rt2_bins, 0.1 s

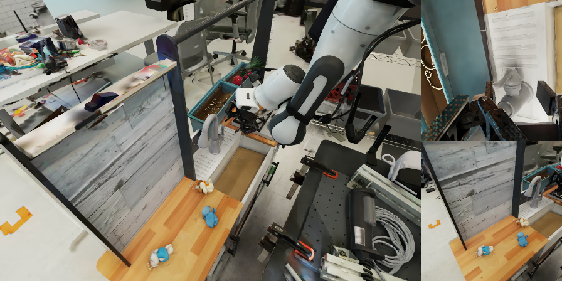R 661 -164 232, 54 -4 -84, -84 3 -54, 55. Camera 346 403 800, 42 -56 -71, -80 -60 0

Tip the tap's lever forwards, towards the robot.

0 129 128 126 127 128 128 99
